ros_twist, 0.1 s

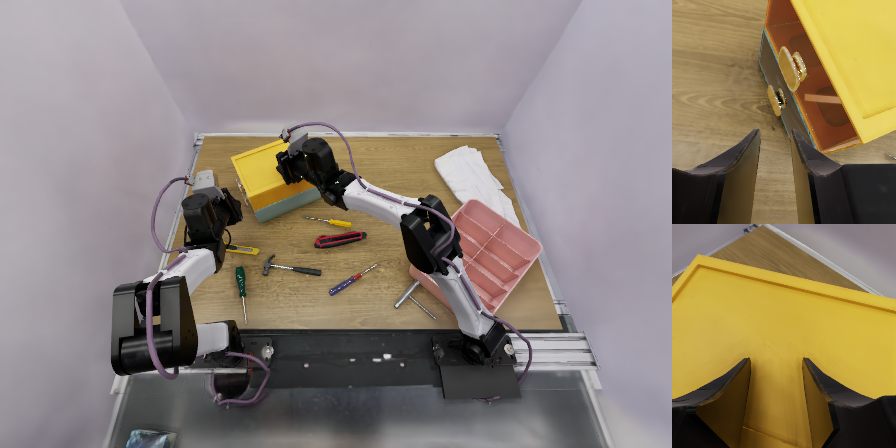R 492 187 163, 69 69 -22, 71 -70 0, 42. L 384 333 120, 95 1 -33, 8 -98 20, 24. Camera -111 44 854, 50 -1 -87, -1 -100 0

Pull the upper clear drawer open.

right_twist: {linear: {x: 0.004, y: 0.002, z: -0.002}, angular: {x: 0.00, y: 0.00, z: 0.00}}
right_gripper: {position: 0.043}
left_twist: {linear: {x: 0.062, y: -0.083, z: 0.001}, angular: {x: -0.01, y: 0.01, z: -0.07}}
left_gripper: {position: 0.024}
